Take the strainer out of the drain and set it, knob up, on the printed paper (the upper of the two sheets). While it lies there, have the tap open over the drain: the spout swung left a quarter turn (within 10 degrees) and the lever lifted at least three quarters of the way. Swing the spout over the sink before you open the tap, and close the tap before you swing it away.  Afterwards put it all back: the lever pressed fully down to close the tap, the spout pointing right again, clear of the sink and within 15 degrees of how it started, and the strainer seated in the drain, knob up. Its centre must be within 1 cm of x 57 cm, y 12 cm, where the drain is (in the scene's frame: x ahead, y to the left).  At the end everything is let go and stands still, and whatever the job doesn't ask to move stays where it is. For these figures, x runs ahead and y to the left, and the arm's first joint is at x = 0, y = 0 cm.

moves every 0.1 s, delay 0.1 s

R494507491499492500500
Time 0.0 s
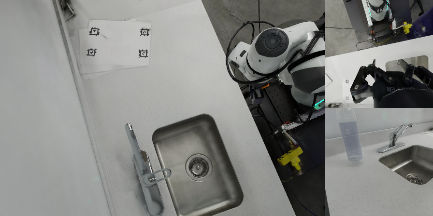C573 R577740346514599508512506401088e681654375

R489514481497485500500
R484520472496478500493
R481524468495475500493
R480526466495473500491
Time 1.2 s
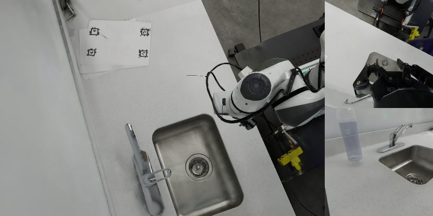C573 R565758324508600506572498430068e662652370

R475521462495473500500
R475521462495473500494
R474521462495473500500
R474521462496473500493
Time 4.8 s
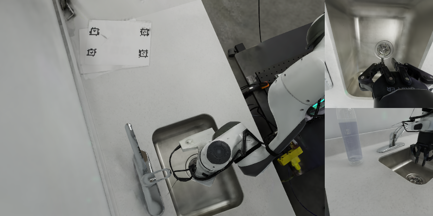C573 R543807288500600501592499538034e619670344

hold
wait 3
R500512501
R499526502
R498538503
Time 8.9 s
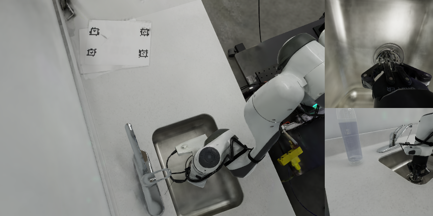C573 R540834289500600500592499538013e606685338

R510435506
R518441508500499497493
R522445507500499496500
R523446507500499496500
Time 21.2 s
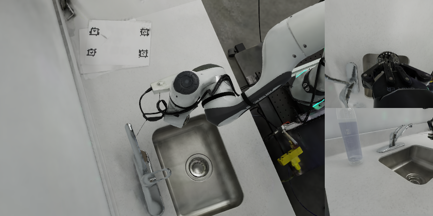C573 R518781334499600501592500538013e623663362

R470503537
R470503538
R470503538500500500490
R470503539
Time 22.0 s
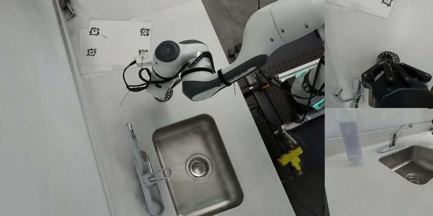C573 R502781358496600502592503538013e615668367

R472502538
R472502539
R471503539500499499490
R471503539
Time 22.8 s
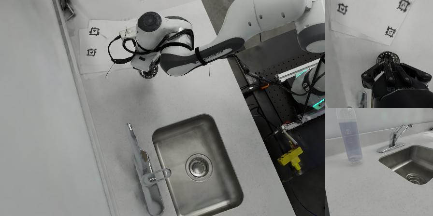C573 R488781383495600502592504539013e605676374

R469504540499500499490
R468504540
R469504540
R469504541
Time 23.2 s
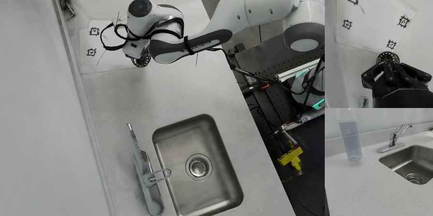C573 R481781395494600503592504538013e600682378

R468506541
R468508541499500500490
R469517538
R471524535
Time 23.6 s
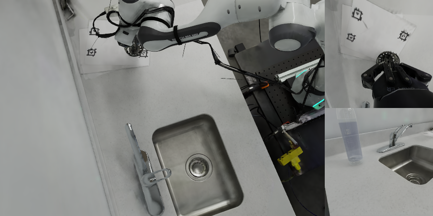C573 R474782407494600503592505538013e594691383

R478529524
R484530514
R490527506
R493523502
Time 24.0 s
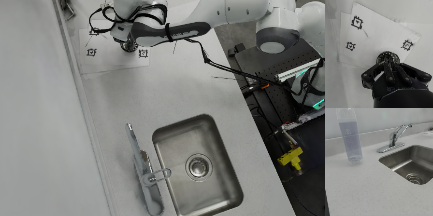C573 R469789414494600503592505538013e589702386

R495518502
R495515501
R495511501499500501516
R495507502499500501516
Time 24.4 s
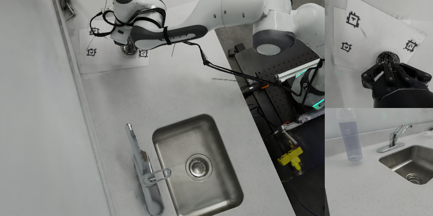C573 R469795414495600502592504538013e588705387

R495504501499500501516
R495503501499500501507
R495503501
R495503501
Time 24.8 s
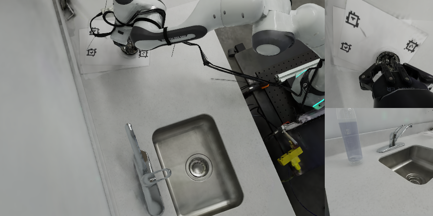C573 R469795414495600502592504539028e588706387

R496504501
R497503502
R498502501
hold
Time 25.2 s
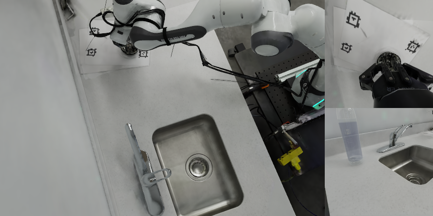C573 R468796414494600502592504539028e588707387

hold
R500486499
R501473499
R503462494
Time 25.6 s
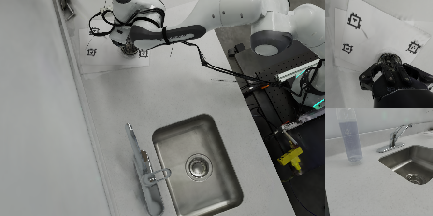C573 R467795415493600502592506538028e588707387

R507454490
R510450486
R512448483
R512463487501500497500
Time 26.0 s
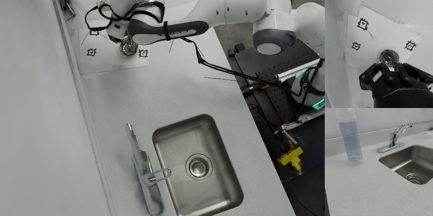C573 R465783413491600501592508539028e588704387

R512478491501501497500
R511491495501502497500
R511499498501502496500
R511500498501502496500
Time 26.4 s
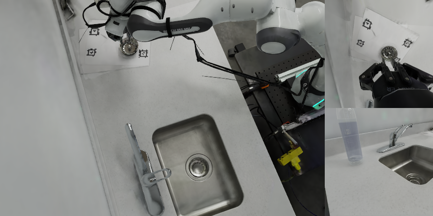C573 R465776410491600500591508540028e590701386

R511499498501502497500
R508498499502502498500
R507498499502502498500
R507498500
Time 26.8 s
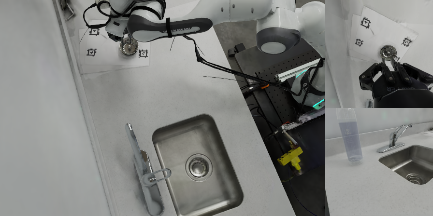C573 R467777410493600500592506539028e590701386

R506498502
R504498503
R503499503
R501500502
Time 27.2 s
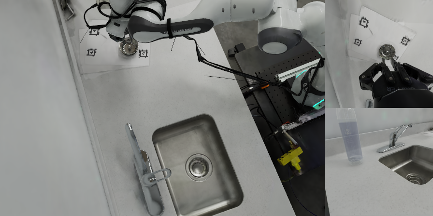C573 R468776410494600501592505538028e590700385

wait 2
R498501500
R498501500
R498500500
R498500500
R498500500
R498500500
R498500500
R497499486499500501500
R496498471499500502500
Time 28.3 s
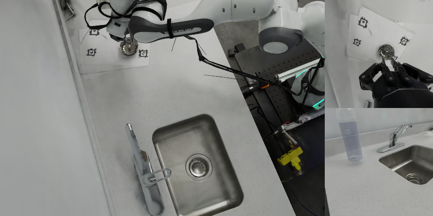C573 R469776410495600502592504538028e590699385

R496497458498500503507
R497496449498500503507
R500495447497501503510
R502494449497501502506
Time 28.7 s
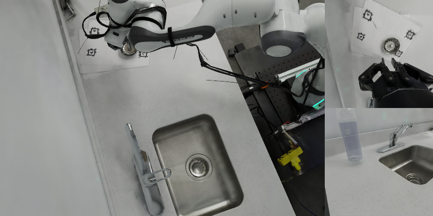C573 R466775399492600502592506538034e591697381

R503494451497501502506
R503495452497501502500
R502495452497501503506
R502496452497501503500
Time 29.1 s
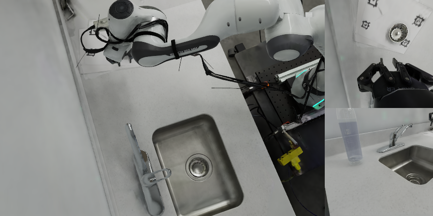C573 R466774384490600500592509537041e592693376

R502496452497501502507
R502495452497501502500
R501495452497501502506
R500495452497501503500
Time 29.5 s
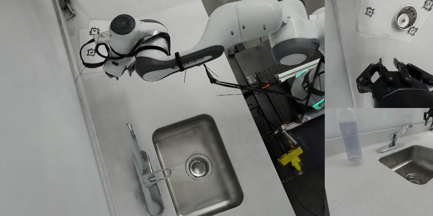C573 R465773369488599498592512536048e593691371

R500495452497501503507
R499495453497501503500
R500495453498501502506
R500496453498501502500
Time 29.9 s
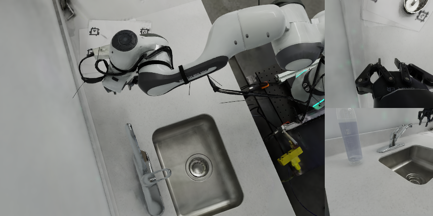C573 R465772354486599496592515535055e594690367

R501496453498501502505
R501496453498501503500
R503497454
R506498454
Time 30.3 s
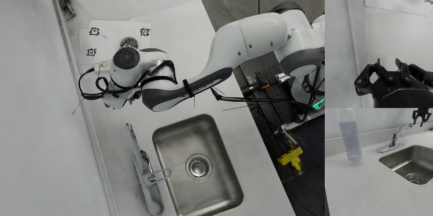C573 R465771339484598494592517534061e594690362

R510500455
R512501455
R515501456499500501492
R517500457499500501492
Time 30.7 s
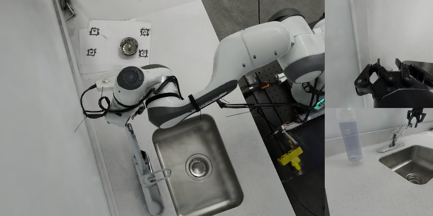C573 R468771324483598494592518534060e595690357

R525499469498507501477
R533498480497514500483
R540497495495520500482
R546496505494524500491
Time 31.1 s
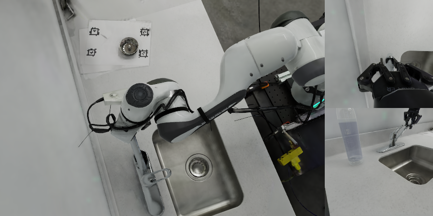C573 R473771313482598493594520527038e599686354

R550495510494526500500
R555496509493527499500
R557496504492528499500
R558496500491528499500
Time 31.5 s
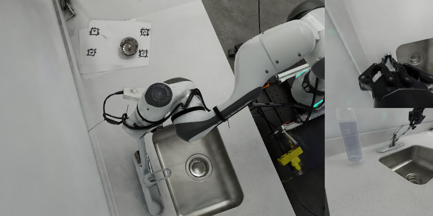C573 R483771314479597493598521501032e607676355

R558497496491528499500
R557497492491528499500
R555497488490528499500
R553497484490528499500
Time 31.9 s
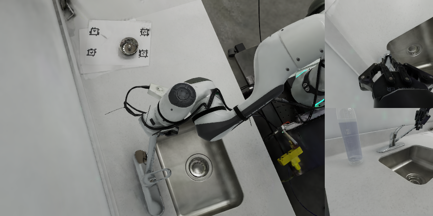C573 R497770313476597493594521473032e618667356

R551498481490527499500
R549498478490527499500
R546498475490527499500
R543498474490527499500
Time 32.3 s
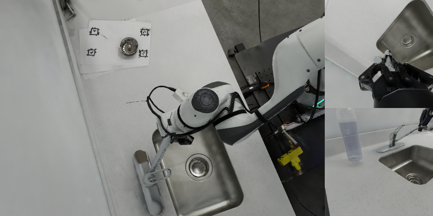C573 R509770308475596491583517446032e627662356

R539498472491527500500
R536499471491527500500
R532499469491527500500
R530499468491527499500
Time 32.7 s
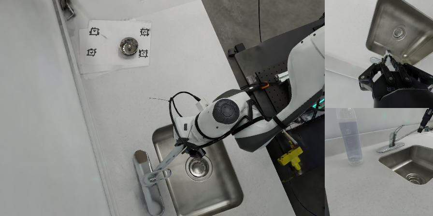C573 R520769299472595489564510424032e633659355

R525499468492525499500
R522499469492524499500
R516499473493521499500
R513500476494518500500
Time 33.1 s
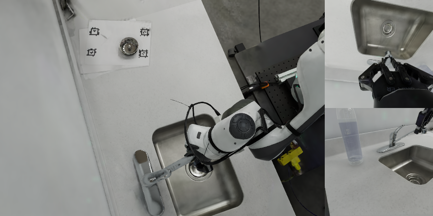C573 R527769288470595488543502410032e636658354

R496497485495510504515
R483496490496503507515
R475495495497499508514
R473495497498498508505
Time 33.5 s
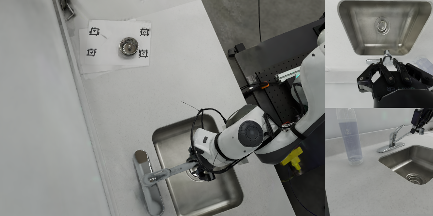C573 R527767283466593486533499406045e636658353

R475496496498499508500
R478496494499499507500
R481497493499499506500
R483497492499500505500
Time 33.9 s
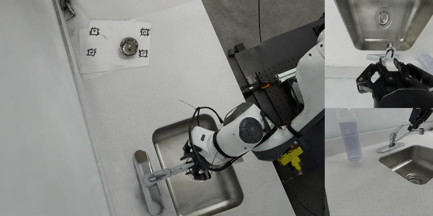C573 R522766283459590484535499406048e635659353

R483497492499500505500
R482497492499500505500
R482497492499500505500
R484499493499500504500
